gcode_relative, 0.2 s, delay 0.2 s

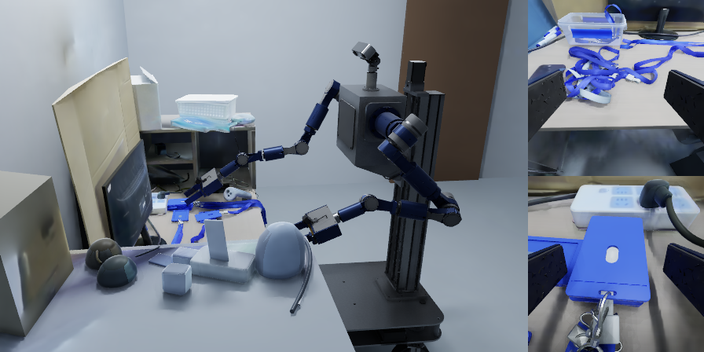R 748 -214 47, 84 7 -55, 8 -100 0, 86. L 385 392 133, 92 -1 -38, 0 -100 1, 86. Camera 614 1772 869, -10 -93 -34, -99 11 0

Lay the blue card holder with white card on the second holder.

T1 G91 G1 X0.0 Y-0.5 Z-0.2 A-0.1 B-0.1 C0.1 S81.6
